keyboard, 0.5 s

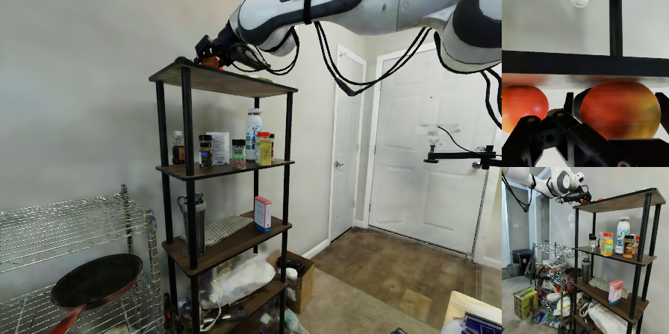R -160 -220 744, -73 41 54, -59 0 -81, 77. Camera 149, 0 17 98, 100 -1 0

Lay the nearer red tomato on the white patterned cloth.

> x1
